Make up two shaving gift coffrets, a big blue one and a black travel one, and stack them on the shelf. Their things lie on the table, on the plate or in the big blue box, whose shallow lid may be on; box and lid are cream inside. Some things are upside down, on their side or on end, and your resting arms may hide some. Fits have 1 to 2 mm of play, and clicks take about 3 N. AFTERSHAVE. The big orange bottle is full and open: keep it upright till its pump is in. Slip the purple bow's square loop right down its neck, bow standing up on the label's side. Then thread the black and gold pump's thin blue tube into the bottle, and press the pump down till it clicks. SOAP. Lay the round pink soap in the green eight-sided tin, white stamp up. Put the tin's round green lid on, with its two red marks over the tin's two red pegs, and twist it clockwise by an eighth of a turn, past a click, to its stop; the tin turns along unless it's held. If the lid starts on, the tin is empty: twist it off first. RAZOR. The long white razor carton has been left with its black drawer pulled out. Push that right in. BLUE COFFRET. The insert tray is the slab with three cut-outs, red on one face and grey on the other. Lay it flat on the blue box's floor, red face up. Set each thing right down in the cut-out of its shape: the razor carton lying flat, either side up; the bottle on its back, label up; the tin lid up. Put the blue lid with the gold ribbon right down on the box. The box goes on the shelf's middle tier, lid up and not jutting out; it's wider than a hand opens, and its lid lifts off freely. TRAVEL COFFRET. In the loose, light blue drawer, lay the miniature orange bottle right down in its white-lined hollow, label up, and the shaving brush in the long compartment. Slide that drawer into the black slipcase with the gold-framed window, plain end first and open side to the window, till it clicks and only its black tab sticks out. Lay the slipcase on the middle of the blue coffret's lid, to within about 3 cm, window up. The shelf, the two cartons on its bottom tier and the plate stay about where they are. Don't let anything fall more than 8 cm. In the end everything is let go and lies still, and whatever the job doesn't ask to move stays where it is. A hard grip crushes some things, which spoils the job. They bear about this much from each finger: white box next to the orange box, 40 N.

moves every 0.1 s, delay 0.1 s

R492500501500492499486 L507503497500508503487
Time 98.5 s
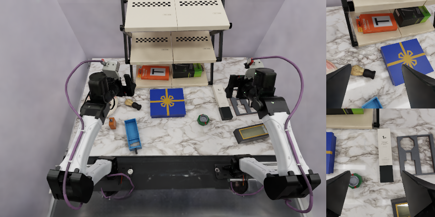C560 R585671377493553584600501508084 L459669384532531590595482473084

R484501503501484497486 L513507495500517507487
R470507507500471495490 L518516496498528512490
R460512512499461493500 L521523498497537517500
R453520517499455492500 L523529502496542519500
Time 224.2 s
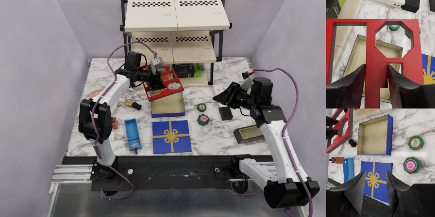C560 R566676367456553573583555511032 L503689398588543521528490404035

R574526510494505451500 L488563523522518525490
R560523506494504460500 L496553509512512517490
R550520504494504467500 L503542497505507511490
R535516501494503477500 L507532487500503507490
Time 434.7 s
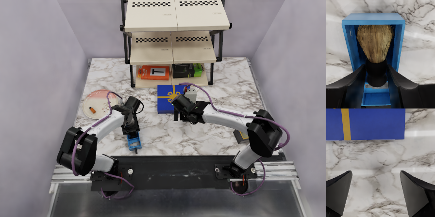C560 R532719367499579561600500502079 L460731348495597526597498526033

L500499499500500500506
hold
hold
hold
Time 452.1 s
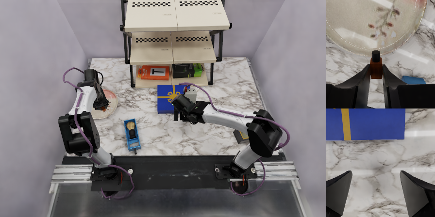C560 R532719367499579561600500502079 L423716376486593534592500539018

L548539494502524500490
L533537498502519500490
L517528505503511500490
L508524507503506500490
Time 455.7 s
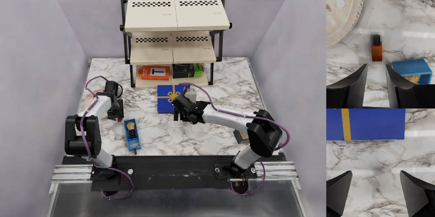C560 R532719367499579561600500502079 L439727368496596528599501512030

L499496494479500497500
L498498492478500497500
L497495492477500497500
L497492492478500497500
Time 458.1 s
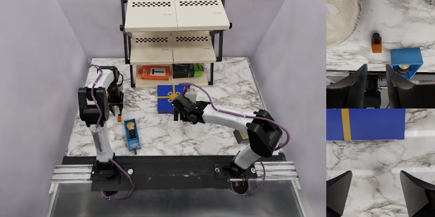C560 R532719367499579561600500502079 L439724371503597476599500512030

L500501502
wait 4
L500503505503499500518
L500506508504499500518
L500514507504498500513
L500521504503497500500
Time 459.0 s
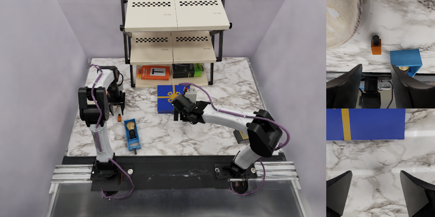C560 R532719367499579561600500502079 L439725373503598478599500511047

L500527497
L500531491498498500500
L500527490497498500500
L501522492497498500500
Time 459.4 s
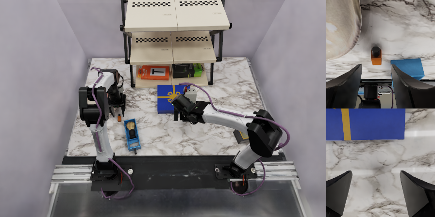C560 R532719367499579561600500502079 L439731372503598479599499512048

L500515493498498501500
L500511493
L500508493
L500506493
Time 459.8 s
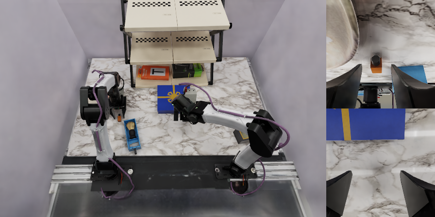C560 R532719367499579561600500502079 L439734372503598478599499512048

L500505493498498501500
L500505493498498501500
L500505493498498501500
L500504494
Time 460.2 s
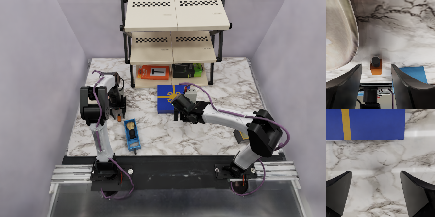C560 R532719367499579561600500502079 L439735371503597478599499512048

L500502497
hold
hold
hold
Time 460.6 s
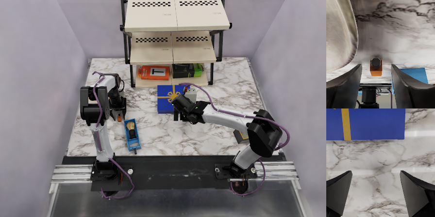C560 R532719367499579561600500502079 L439736370503597477599500514048

hold
L500499500500500500460
L500499500500500500460
L500499500500500500471
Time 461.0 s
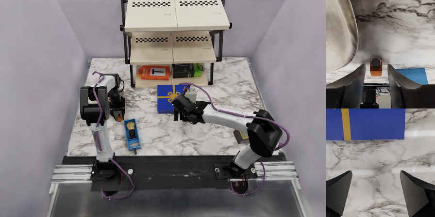C560 R532719367499579561600500502079 L439736370503597477599500514027

L500499500500500500490
L500499500500500500490
L500499500500500500490
L500496499
L500493498
L500488504504500501490
L501484509509500502490
L501480513515499503490
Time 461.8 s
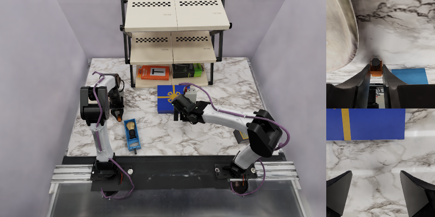C560 R532719367499579561600500502079 L439736370503597477599500514018

L502476516521498504490
L502473521528497506490
L503473527532497507490
L504472536539496508490
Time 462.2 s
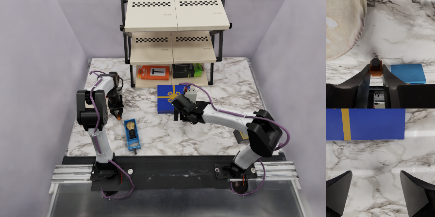C560 R532719367499579561600500502079 L439731371501600491599501517018

L504471546545495509490
L506467551552494511490
L508462557558493511490
L511461557561493511490
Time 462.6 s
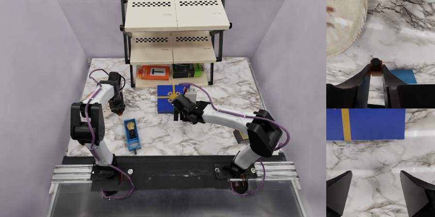C560 R532719367499579561600500502079 L441726377492596526598503520018

L511460557562493510490
L510463553559493508490
L509464549555493507490
L508464544552493505490
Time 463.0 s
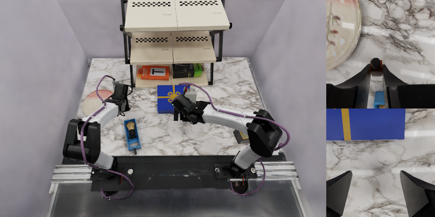C560 R532719367499579561600500502079 L445724383482574564597504523018

L508462540551493503490
L508462535548494502490
L507464531545494502490
L506476524537496503490
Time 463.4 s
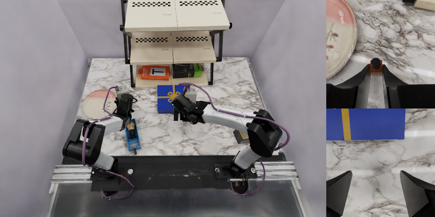C560 R532719367499579561600500502079 L447725388476547585596501527018

L505484517530497503490
L503490513523498502490
L503493511518498501490
L502491511514498500490
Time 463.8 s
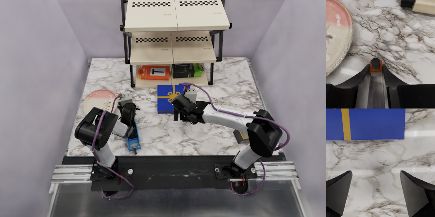C560 R532719367499579561600500502079 L448730390473532591596502528018

L502496508509499500490
L501497504506500501490
L502499502504500501490
L501499501
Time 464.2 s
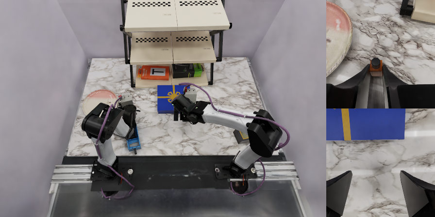C560 R532719367499579561600500502079 L448730392472526592596499530018

hold
hold
hold
hold
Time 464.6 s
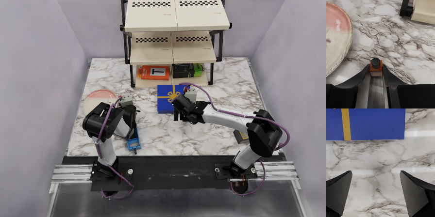C560 R532719367499579561600500502079 L448730392471525593595498530018

hold
hold
hold
hold
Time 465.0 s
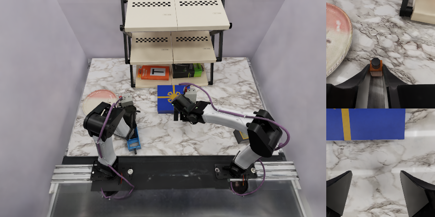C560 R532719367499579561600500502079 L448730392471524593596500530018

hold
L501499500500500500532
L501499500500500500532
L501499500500500500527
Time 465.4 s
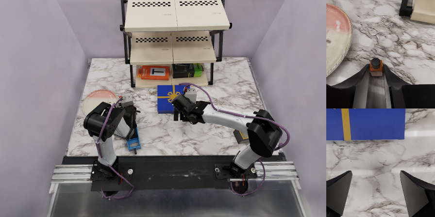C560 R532719367499579561600500502079 L448731392472524593596500529034

hold
L499498501
L499498501
L499498501
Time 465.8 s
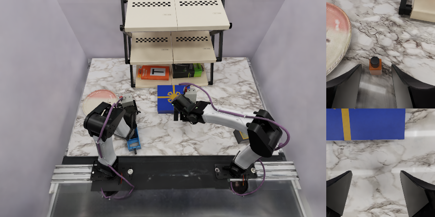C560 R532719367499579561600500502079 L448731391472524593596500529048

L499499500499500500500
L498501499498499500500
L497496499
L498488499499499500500
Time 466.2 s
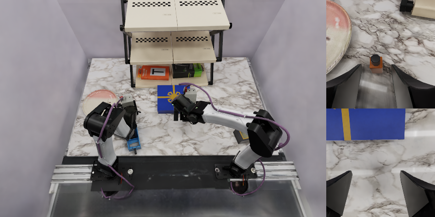C560 R532719367499579561600500502079 L448732391472526592596502529048

L497484498498499500500
L497482497497499499500
L495485494494495495500
L494489492490491491500
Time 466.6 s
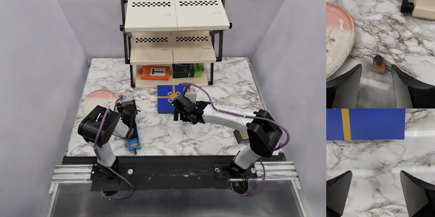C560 R532719367499579561600500502079 L447729389471529591596504529048

L496486493489487485500
L497483494488484480500
L497482492486480476500
L495485488484478473500
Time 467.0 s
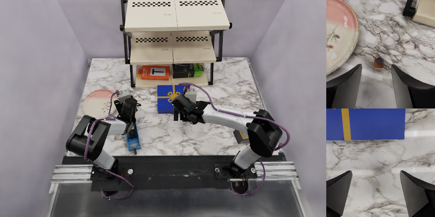C560 R532719367499579561600500502079 L448722389468539586593494537048

L495488485481475470500
L497489482479474466500
L500489483478474463500
L502488484479473461500
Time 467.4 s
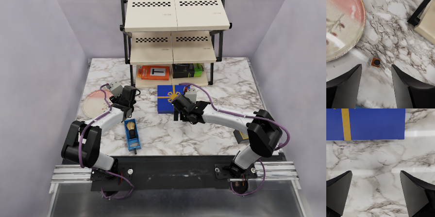C560 R532719367499579561600500502079 L447715389464559572578477558048

L504492485477472460500
L506498486475472458500
L506503488475471457500
L507504488475471456500
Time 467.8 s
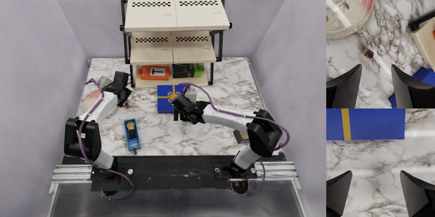C560 R532719367499579561600500502079 L446710389472580553548464580048

L507507490476471455500
L509508493477471455500
L508513495478472456500
L508515497479473457500
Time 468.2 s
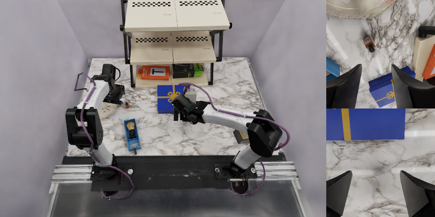C560 R532719367499579561600500502079 L444713389495595530510471595048

L506517498482475463500
L504517499484478467500
L504511499488483475500
L504508499490487480500
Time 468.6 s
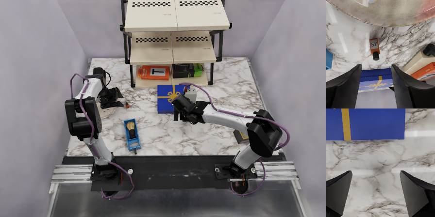C560 R532719367499579561600500502079 L442721388519597515480489597048

L505502499493491486500
L505499498495494490500
L505496498496496493500
L504496498497497494500
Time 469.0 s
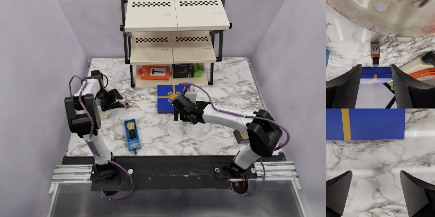C560 R532719367499579561600500502079 L443724388528595512473496596048

L503496498497497494500
L503496498497497494500
L502497498497497495500
L501497500498498497500
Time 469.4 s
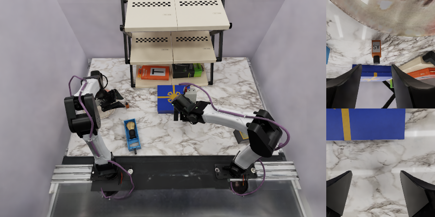C560 R532719367499579561600500502079 L443723388530595511471498596048

L501498501
L501498501
hold
hold
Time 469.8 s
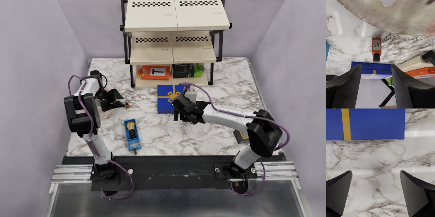C560 R532719367499579561600500502079 L443723388532594510469500595048

hold
L501505505502501501500
L503510509504501501500
L505520507503502501500
L507529505
L507531499500501500500
